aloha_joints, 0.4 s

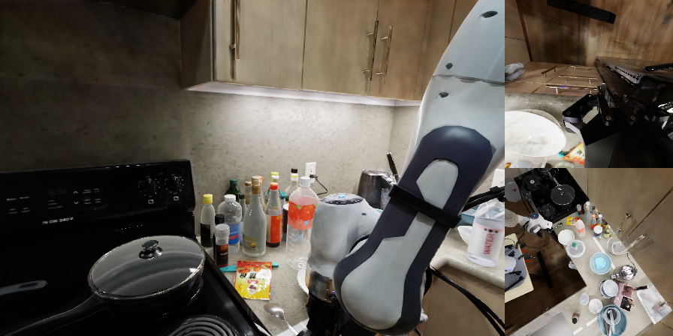R joints 16 29 2 -134 -6 167 15, 480 171 16, 4 0 -100, -20 98 0, 12. Camera 172 475 490, 89 -42 -20, -42 -91 2
[0.288, 0.512, 0.041, -2.346, -0.113, 2.915, 0.257, 0.13]

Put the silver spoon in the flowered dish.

[0.130, 0.243, 0.102, -2.428, -0.046, 2.674, 0.092, 0.00]
